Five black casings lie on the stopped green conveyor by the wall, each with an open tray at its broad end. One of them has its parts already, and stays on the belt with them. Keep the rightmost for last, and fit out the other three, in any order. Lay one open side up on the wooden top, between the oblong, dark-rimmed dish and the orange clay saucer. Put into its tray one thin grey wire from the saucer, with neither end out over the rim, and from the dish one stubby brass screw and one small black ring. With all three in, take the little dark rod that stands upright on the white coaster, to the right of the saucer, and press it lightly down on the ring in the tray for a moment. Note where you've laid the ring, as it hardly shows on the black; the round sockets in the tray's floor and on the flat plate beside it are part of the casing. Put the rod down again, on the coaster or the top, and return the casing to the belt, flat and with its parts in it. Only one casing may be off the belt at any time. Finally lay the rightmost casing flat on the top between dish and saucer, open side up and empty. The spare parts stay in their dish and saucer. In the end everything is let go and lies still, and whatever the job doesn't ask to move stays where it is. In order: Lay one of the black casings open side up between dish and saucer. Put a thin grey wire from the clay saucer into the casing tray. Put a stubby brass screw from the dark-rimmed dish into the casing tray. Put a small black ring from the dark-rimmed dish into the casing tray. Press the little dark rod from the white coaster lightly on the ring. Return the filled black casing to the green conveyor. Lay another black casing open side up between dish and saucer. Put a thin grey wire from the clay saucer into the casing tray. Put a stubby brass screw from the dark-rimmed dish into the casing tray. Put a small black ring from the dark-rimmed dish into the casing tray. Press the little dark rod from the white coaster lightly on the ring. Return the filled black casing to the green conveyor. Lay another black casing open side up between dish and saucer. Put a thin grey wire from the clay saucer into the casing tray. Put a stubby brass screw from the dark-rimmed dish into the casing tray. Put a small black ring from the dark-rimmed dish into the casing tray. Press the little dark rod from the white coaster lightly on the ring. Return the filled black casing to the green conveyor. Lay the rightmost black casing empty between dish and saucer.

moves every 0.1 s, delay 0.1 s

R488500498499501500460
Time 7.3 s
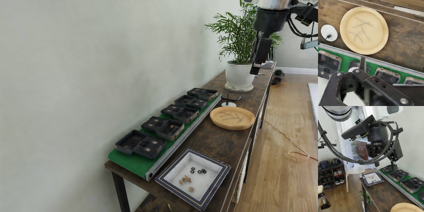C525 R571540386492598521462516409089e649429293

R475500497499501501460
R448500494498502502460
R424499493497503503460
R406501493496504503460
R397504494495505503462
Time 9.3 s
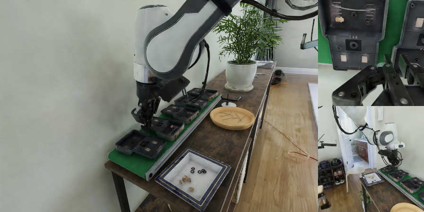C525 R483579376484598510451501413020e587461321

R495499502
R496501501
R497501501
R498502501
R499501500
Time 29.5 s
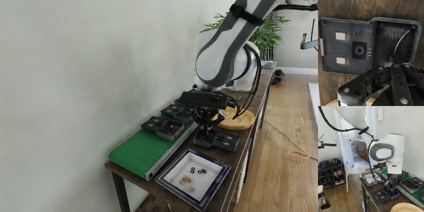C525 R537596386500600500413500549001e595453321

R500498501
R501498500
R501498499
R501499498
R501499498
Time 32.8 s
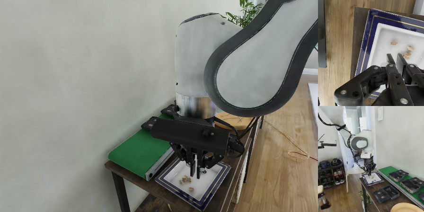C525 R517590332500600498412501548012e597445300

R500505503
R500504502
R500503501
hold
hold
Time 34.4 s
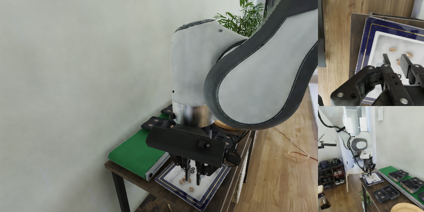C525 R515592330500600501412500548024e594446299

R496505498
R496505498
R496505497
R496505497
R496505497
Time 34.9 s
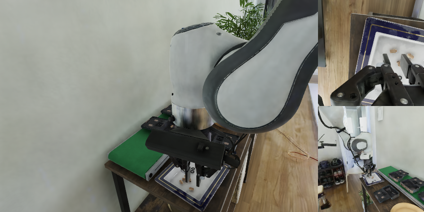C525 R515593330501600501412500548024e594447298

R496504497
R496504497
R495504497
R495506497
R496508497
R497510499
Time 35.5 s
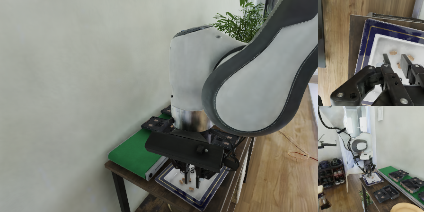C525 R515594329501600501413500548024e593448299

R498510499
R498508500
R498507500
R498505499
R499504499
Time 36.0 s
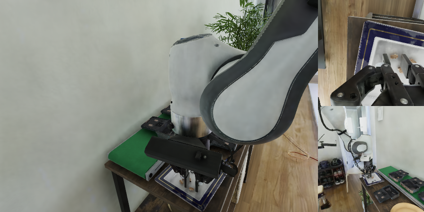C525 R515597329501600501413500549024e591450299

R499502499
hold
hold
hold
hold
hold
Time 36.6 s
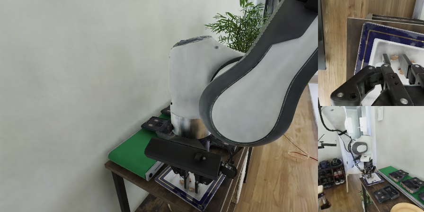C525 R515598329501600500413500550024e590450299

hold
R500500500500499500476
R500500500500499500476
R500500500500499500478
R500500500500500500488
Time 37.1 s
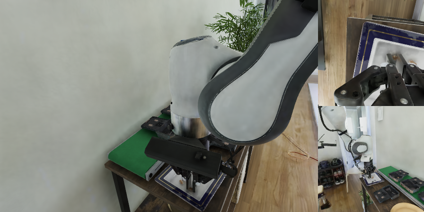C525 R514598329500600500413500549012e591450299

R500487500500500500489
R500474500500500500489
R501466501
R505460501500499499490
R514467513501488498490
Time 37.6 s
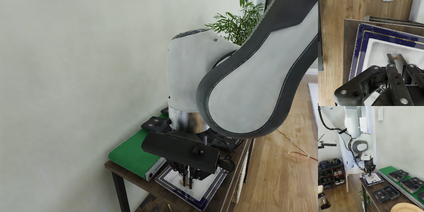C525 R512594329498600500413499549012e592449300

R521477525501478498490
R532487545501461497490
R540493558501451497490
R536495545500460497490
R536494546500457497490
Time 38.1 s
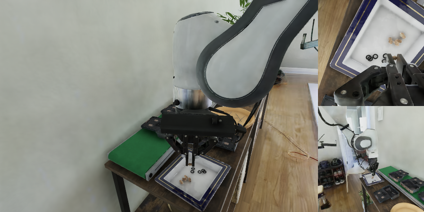C525 R515588341497600500402497518012e596446304

R527493526500467497490
R528492532500460497490
R523492522500469497490
R528492535500460497490
R531492546500452497490
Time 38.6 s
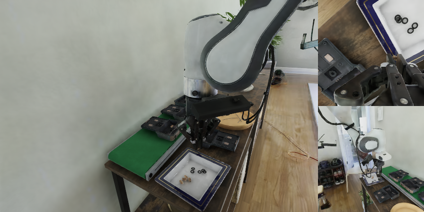C525 R524589359498600500406498467012e600446312

R527492538500461497490
R525492538500464497490
R522493534500464497490
R516494523500471497490
R512496515500480497490
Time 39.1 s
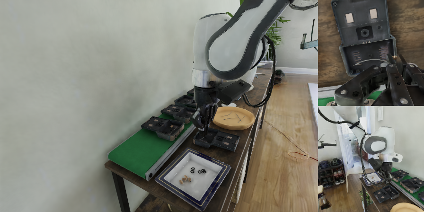C525 R532588375497600500432498426012e603446319

R508506506500489497490
R505516500500493497490
R504523498500496497490
R502526500500498497490
R502521502
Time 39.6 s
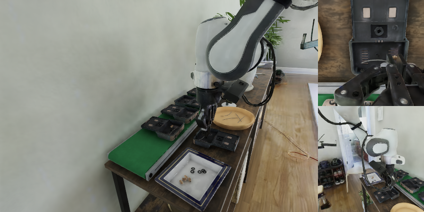C525 R535591377499600499442498418012e603447322

R502515503
R501509503
R501505503
R500502503
R501501503
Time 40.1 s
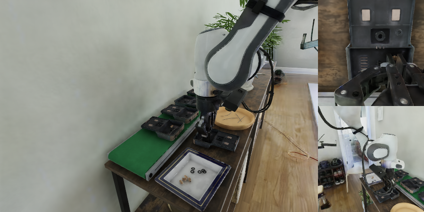C525 R535596377500600498442499418012e600450324

R501500503
R501500503
R501500502
R501500502
hold
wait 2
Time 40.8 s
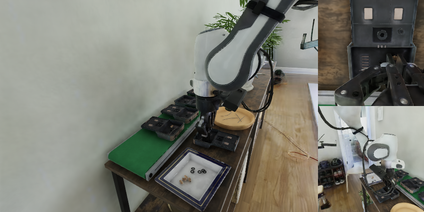C525 R535596377500600499443500417012e600450324

hold
hold
R500500500500500500514
R500500500500500500509
R500488500500500500509
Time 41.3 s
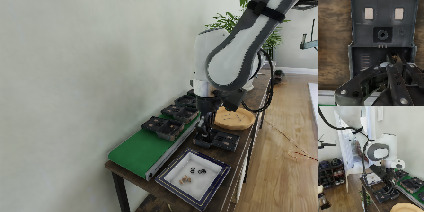C525 R535596377500600500443500418016e600450324

R500477500
R500471499
R503468496500499500500
R501474486499490499500
R499482476498481498500
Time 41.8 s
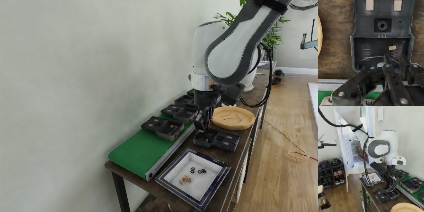C525 R533591379498600502444500417020e602449323

R492489459498464498500
R488493447498452498500
R485494439499442497500
R483493437499438498500
R484493439499436498500
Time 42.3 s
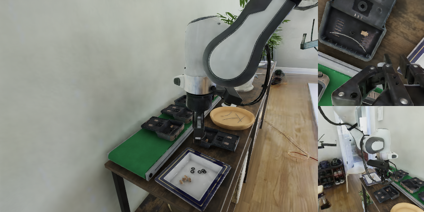C525 R524589364498600501491501400020e602447320

R485492441500436498500
R490493451500445498500
R494495460500453498500
R501502475500468497500
R506510486500479497500
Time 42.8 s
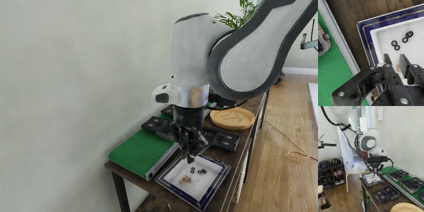C525 R514589345498600500555502416020e601447317

R510510494500488497500
R510508497499493497500
R508504498499496498500
R506501499500497499500
R506500499500497499500
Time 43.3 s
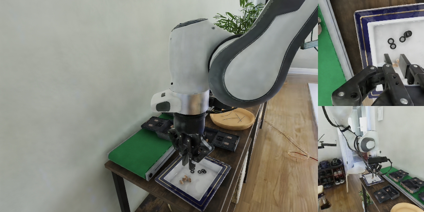C525 R514591342499600500567501426020e599448318

R505500499500497499500
R505500499
R505500499
R505500499
R504499500
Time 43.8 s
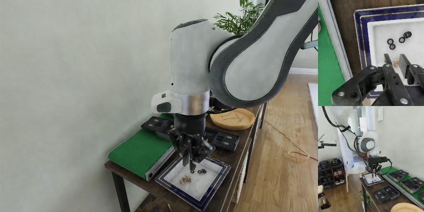C525 R515591342500600500569500427020e599448318

R503498500
R502497500
R501497500
R501497499
R501497499
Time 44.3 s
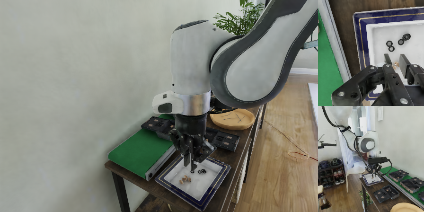C525 R516592342500600500569500428020e599448318

R501498499
hold
hold
hold
hold
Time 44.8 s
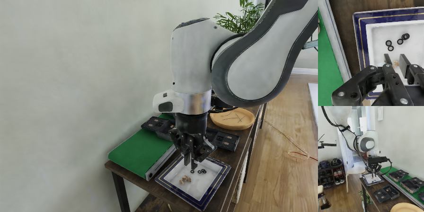C525 R516591342500600500569500428020e600447317

hold
R499505500499500500506
R499510501500500500506
R498513501
R498515501
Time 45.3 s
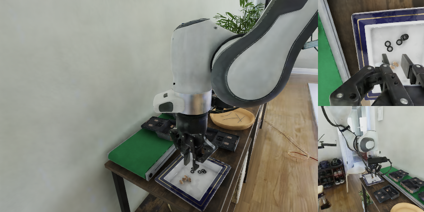C525 R516591342500600500569500427027e600447317

R496514500
R495513501
R493511502
R493510502
R492510502
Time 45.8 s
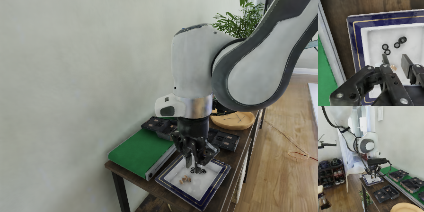C525 R518593341502600500569498427027e599448317

R492510502
R491510503
R491510503
R491511503
R490513503
R490514503
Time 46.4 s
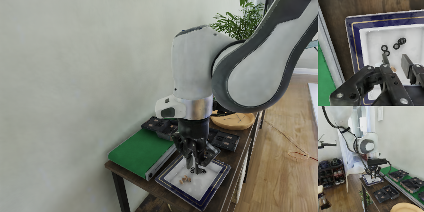C525 R518594341502600499569498427027e598449318

R490515503
R490514503
R490513503
R489512504
R489511504
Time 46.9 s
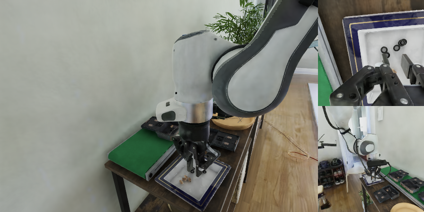C525 R518596341502600499569498427027e598450318

R489510504
R489509504
R489509504
R489509504
R490508504
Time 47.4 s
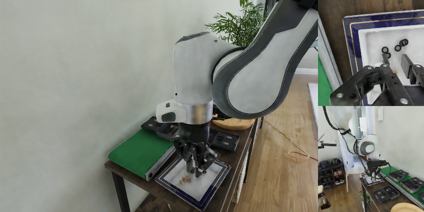C525 R518597341502600499569498427027e597450318

R493506503
R495503502
R498502501
R500502500
R501502499
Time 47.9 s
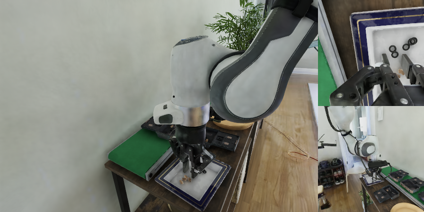C525 R515598342500600500569500428027e596452319

R501502499
R501502499
R501502499
R501502499
R501502499
R501502499
R501502499
R501502499499500500474
R501502499499500500474
R501502499499500499476
R502499498499500499486
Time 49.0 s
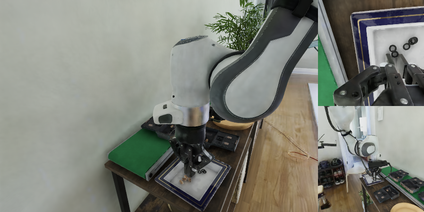C525 R515598342500600500569501427012e596451319

R503487498499500499491
R503475498499500499491
R503464498499500499491
R503452498
R509456507499507499491
R515464515499513499491
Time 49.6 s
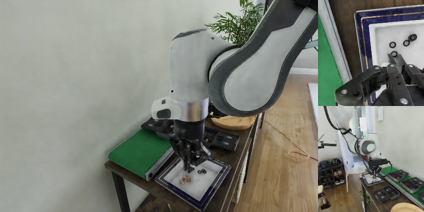C525 R514594343499600501568501427009e597450319

R528474534499528499491
R539482550498540498491
R548485565498551498491
R551485571498557499491
R550483569498558499491
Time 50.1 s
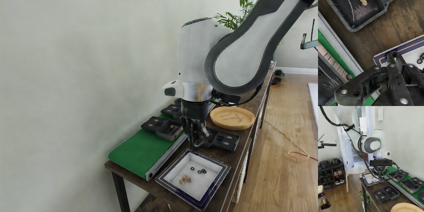C525 R521590358499600501538501407010e601448320

R545482565498557500491
R534482550498547500491
R524482537498538500491
R512484517498524500491
R504486504497514500491
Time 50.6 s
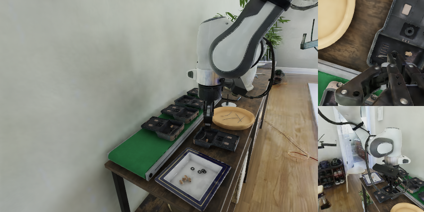C525 R539590386500600502469502405010e605448325

R500498496497507500491
R499508494497503500491
R499513495497502500491
R497515496
R495510498
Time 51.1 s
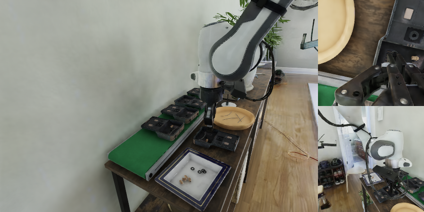C525 R541593386502600501462502408010e604449327

R495504498
R494498499
R494495499
R494495499
R494495499
R494495499
R494495499
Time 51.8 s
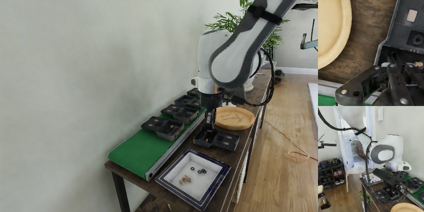C525 R541597386502600501461501408010e602451328

R495495499
R496496498
R498496498
R499497498
R501497499
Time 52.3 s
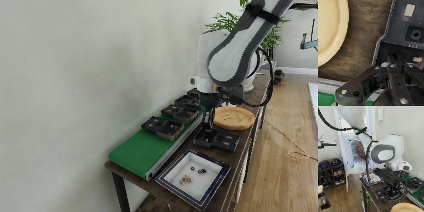C525 R539597386500600500460500408009e602452328

R502497499
R502497499
R502497499
R502497499
R502497499
R502498499
R502498499
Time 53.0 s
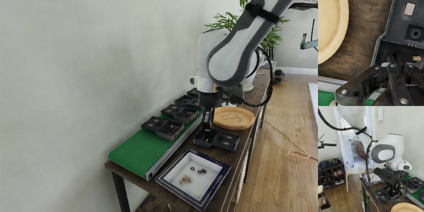C525 R539596386500600500461500408009e602452328

R503499498
R503500498
R503500498
R503500498
R503500498500500500514
R502500499500500500511
R502488500500500500511
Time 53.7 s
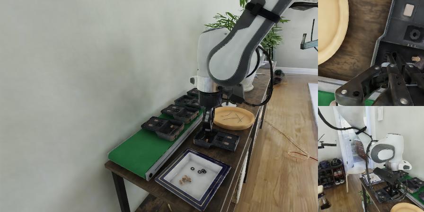C525 R539596385500600500461500408014e603451328

R500476500
R503458506500504500500
R507444510500508500500
R519447528500522500500
R529455543501535500500
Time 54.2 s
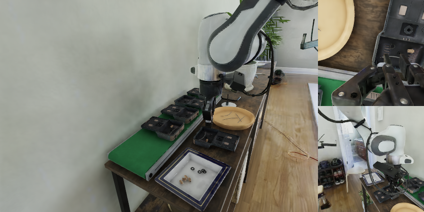C525 R540585387500600499457499410020e607447325

R538475560501547500500
R542491571500555499500
R542501578500559499500
R540506581500561499500
R537508584500561498500
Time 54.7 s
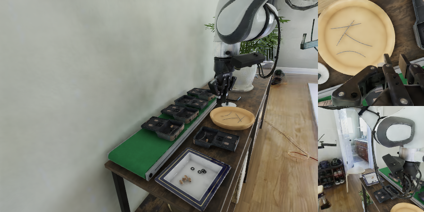C525 R556574405499600499417498445020e614443325

R536510585500561498500
R534510585500560498500
R533511585500560497500
R527511575500551497500
R521512566500543497500
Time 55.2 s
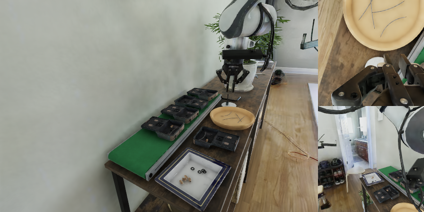C525 R576574435497600499404498527020e612451337

R510519547501529497500
R502524533501518497500
R496522521501510497500
R494516515500506497500
R494510513501503498500
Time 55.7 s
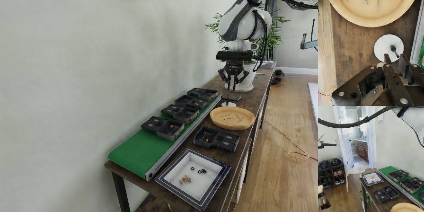C525 R581577447498600499416499554020e610459344

R495506511501502498500
R496505510501502498500
R497506510501502498500
R498506508
R499506506
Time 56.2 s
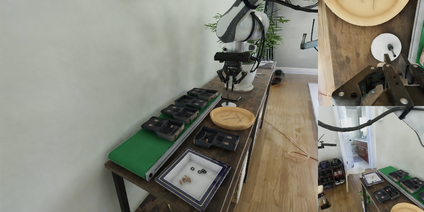C525 R580579449498600500417499556020e609461345

R500503503
R500501501
hold
R500498499
R500498499
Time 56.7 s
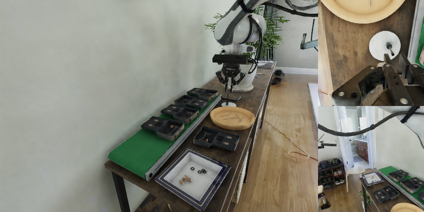C525 R580580450500600500418500557020e608463346

R501499498
R501499498
R501499498
R501499498
R501499498
R501499498
R500507498
R499515498
R499521499
R498524500
R497522501
R495518503
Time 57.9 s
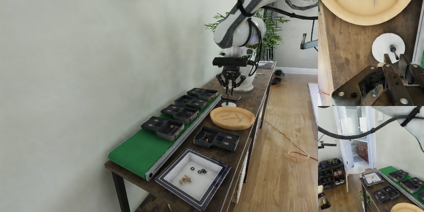C525 R581583449501600499418502557020e607464347

R494513505
R493509506502500502500
R493506506502500503500
R493505506502500503500
R493505507502500503500
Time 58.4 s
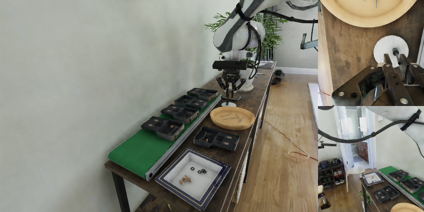C525 R581587448502600498418503556020e607466348

R493505507502500503500
R495505506
R497504505
R499502504
R500500503
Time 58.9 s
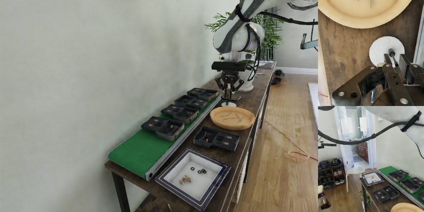C525 R579588450500600499418500557020e607466348

hold
hold
hold
hold
hold
